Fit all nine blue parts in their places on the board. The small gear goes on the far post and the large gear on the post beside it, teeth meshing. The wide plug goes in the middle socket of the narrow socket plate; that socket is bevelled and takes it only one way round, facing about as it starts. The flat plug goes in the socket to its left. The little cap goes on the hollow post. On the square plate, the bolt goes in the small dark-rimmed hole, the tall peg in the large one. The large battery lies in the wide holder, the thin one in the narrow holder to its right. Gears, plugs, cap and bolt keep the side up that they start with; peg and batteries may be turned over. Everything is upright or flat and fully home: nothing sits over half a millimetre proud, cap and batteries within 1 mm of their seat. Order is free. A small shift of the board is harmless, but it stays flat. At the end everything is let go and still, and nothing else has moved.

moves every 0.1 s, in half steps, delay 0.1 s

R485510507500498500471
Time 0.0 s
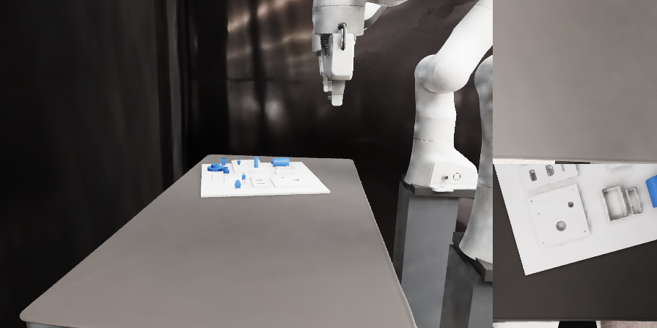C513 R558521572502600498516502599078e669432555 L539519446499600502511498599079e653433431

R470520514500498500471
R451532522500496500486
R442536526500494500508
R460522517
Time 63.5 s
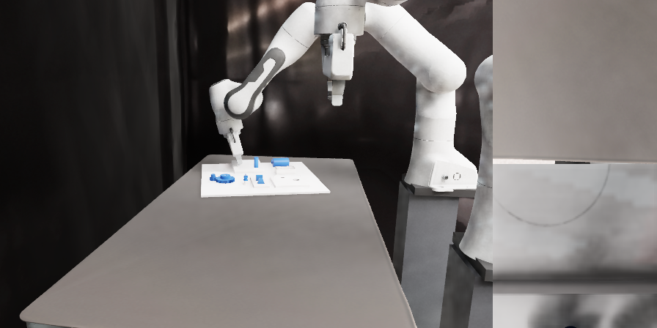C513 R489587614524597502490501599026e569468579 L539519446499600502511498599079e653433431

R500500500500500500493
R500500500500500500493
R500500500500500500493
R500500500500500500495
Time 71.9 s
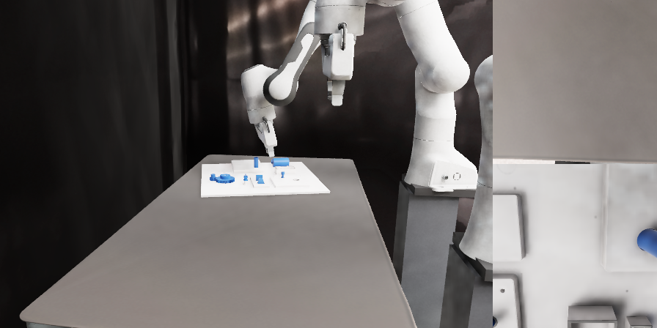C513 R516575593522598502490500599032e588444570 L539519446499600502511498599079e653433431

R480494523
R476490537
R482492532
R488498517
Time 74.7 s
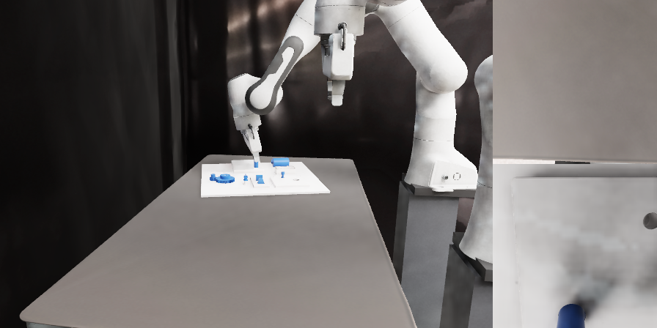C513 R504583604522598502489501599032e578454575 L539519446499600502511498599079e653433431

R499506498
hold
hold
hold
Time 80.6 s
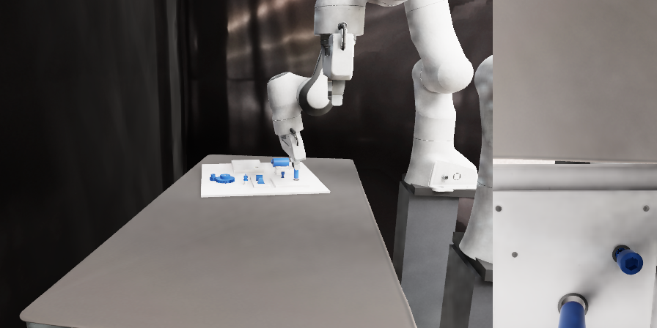C513 R536581568521598502490500599015e595438562 L539519446499600502511498599079e653433431

R498506501
R498506501
R498504501
R500506500
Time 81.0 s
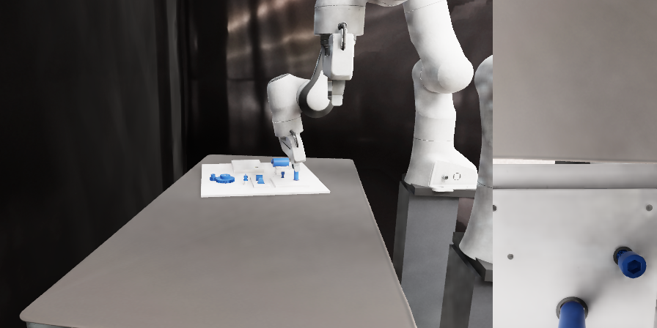C513 R535582568521598502490500599015e594439562 L539519446499600502511498599079e653433431

R500506500
R500506500
R498506501
R498506501
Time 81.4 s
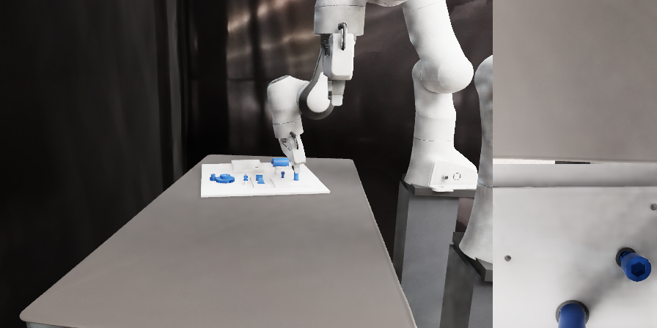C513 R536584568521598502490500599015e593439563 L539519446499600502511498599079e653433431

R498506501
hold
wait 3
R500500500500500500514
R500498500500500500510
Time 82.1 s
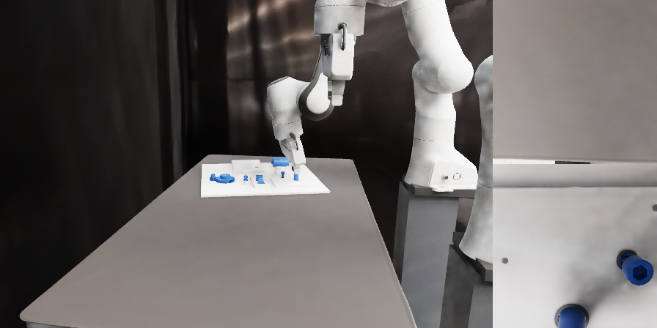C513 R535584568521598502490500599016e592440563 L539519446499600502511498599079e653433431

R500498500500500500506
hold
hold
hold
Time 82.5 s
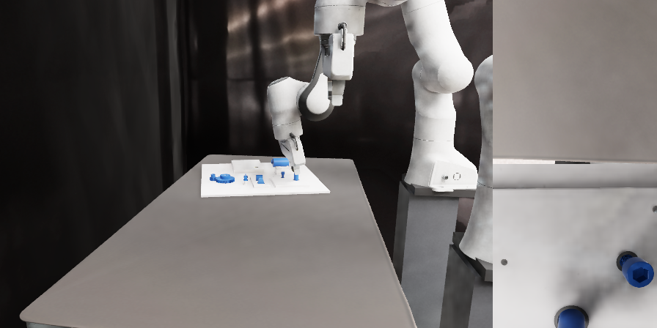C513 R535585568521598502490500599022e592440563 L539519446499600502511498599079e653433431

hold
R502486499
R502476499
R501464504
R501460507
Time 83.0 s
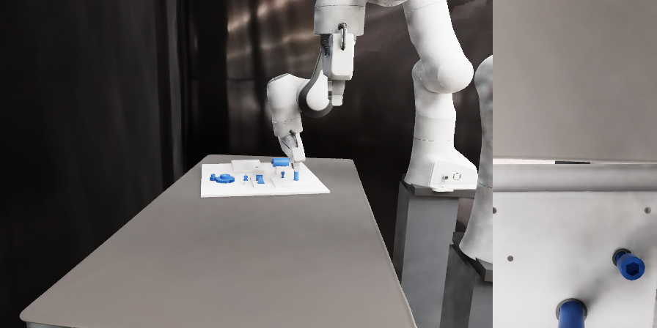C513 R535581568521598502490500599022e595438563 L539519446499600502511498599079e653433431

R499468534500500500520
R498476558500500500520
R496488575499500498510
R491492572
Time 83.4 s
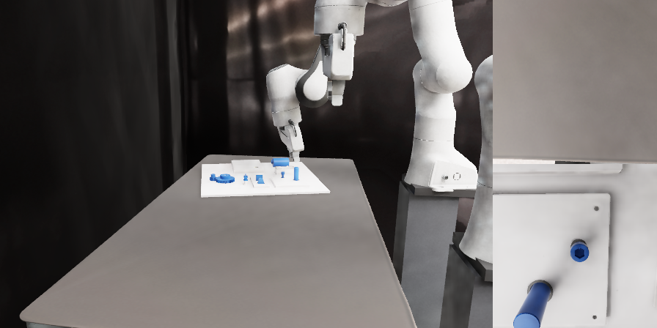C513 R535575576521598502490500600044e599436564 L539519446499600502511498599079e653433431

R488494566
R494500543
R495500545
R492498555
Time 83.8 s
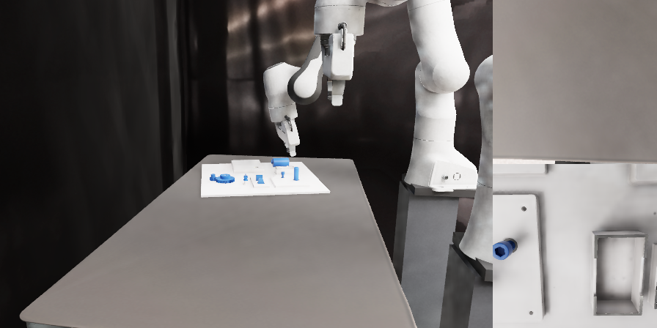C513 R533574589521598502490500600041e599436568 L539519446499600502511498599079e653433431

R490496574
R496498549
R494500541
R492498547
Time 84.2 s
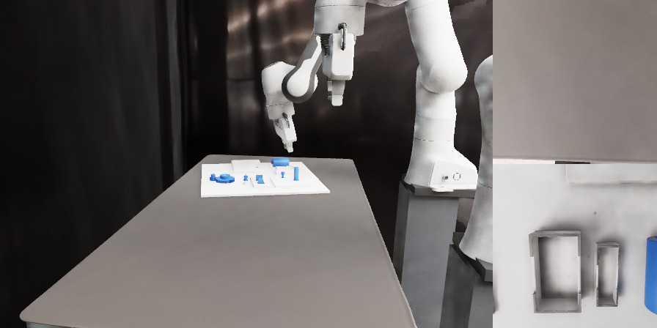C513 R532573600521598502490500600041e598438572 L539519446499600502511498599079e653433431

R491498566
R494498553
R494500531
R494500525
